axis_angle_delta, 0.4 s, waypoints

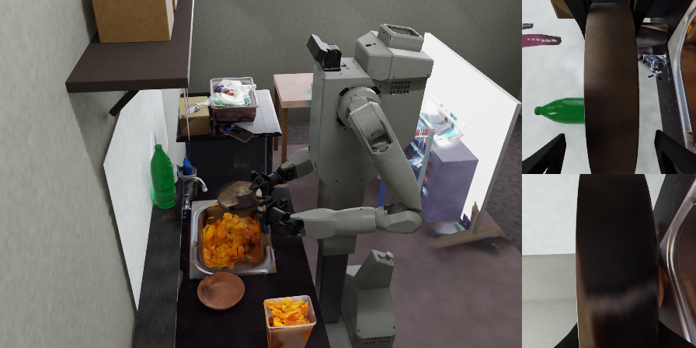R 388 -56 198, 81 58 -2, -1 -1 -100, 35. L 381 44 199, 71 -71 0, 0 1 -100, 71. Camera 509 1586 1419, -8 -82 -56, -100 10 0

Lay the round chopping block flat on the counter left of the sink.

right position: 0.0 0.0 0.0; rotation: -0.88 0.42 -0.24 0.1; gripper: 0.0
left position: 1.3 -1.3 0.0; rotation: -0.18 0.35 0.92 0.2; gripper: 7.2
